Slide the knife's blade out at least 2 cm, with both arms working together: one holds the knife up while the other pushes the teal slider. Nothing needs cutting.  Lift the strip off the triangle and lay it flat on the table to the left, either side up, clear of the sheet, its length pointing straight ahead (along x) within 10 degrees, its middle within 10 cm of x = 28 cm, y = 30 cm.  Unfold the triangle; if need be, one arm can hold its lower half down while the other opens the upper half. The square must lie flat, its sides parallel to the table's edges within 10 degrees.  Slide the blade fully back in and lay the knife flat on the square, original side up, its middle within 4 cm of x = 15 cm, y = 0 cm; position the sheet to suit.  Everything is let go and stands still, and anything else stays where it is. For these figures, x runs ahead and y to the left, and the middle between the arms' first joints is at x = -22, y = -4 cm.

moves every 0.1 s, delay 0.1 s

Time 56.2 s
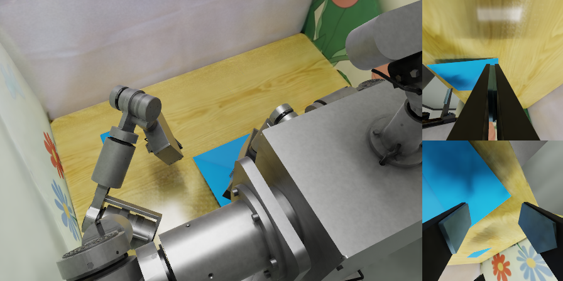C557 R516728361469594487475479406061e597668393 L478718384531594515457500590000e446681318

R532493542515477491500
R533496543513472493500
R533499542509469494500e521495522
R534504544506466495500e528502520
R535507541503464496500
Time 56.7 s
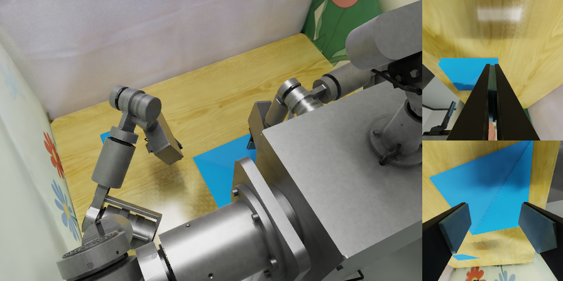C557 R534726383485599498527502404061e603661406 L478718384531594515457500590000e446681318

R536508542503465496500
R537508544504465495500e529501515
R537507544504464495500e528505510
R536508541503464496500
R529506535502471497500
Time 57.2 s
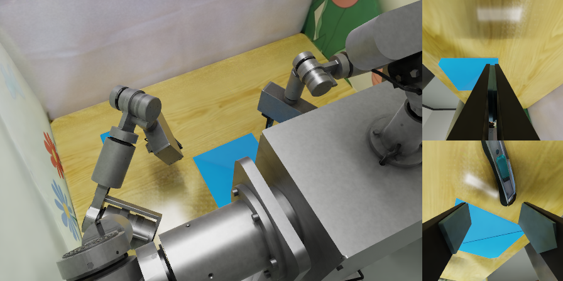C557 R553730405495600498584503446061e618660415 L478718384531594515457500590000e446681318

R525505529502477497500e517503503
R516503519502485498500e511510497
R509503509500492499500
R504501504500496499500
hold
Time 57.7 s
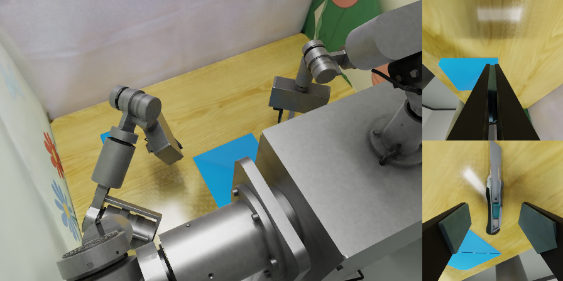C557 R562732417500600500597500476061e625660418 L478718384531594515457500590000e446681318

hold
hold
R501506502
R502511504
R502511504
R501508503e501512492
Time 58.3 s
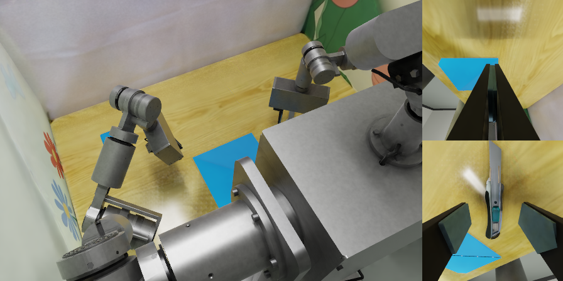C557 R562735418500600500597500476061e625662417 L478718384531594515457500590000e446681318

R501508502e501513491
R501509500
R501509501
R501508502
R501506501
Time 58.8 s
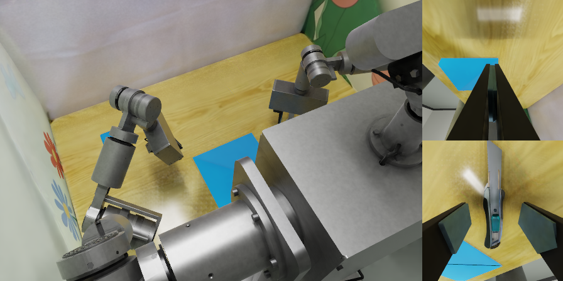C557 R563740420500600500597500475061e626665415 L478718384531594515457500590000e446681318

R501506501
R501506501500501500500e501508494
R501505501e500508494
R500504500
R500503500
